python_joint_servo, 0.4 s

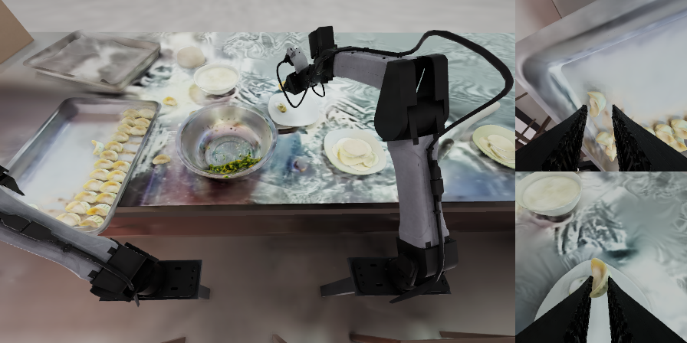R joints 14 142 120 -25 -17 -17, 605 -75 73, 56 44 -71, 61 -79 0, 21. L joints 64 124 102 -68 0 -2, 180 653 56, 0 -1 -100, 91 -42 0, 36. Camera -59 51 541, 54 -2 -84, -2 -100 1
right.servo_j([0.248, 2.474, 2.089, -0.442, -0.293, -0.302])
right.gripper.move(0.021)
left.servo_j([1.116, 2.164, 1.774, -1.185, -0.001, -0.031])
left.gripper.move(0.036)

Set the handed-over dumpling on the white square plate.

right.servo_j([0.242, 2.503, 2.030, -0.354, -0.296, -0.306])
right.gripper.move(0.020)
left.servo_j([1.126, 2.182, 1.707, -1.103, -0.002, -0.019])
left.gripper.move(0.037)
